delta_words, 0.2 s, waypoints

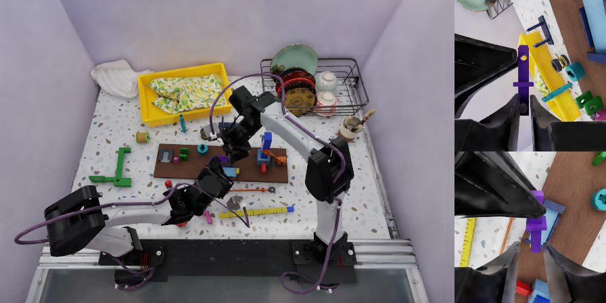R 8 823 436, -59 75 -29, -34 9 94, 28. L -32 818 418, 42 41 81, -42 88 -22, 12. Camera 966, 0 87 49, 100 -1 0

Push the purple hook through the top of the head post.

R right 19 up 25 away 15 tipaway 1 tipleft 1 open 1 L right 0 tipaway 0 close 12
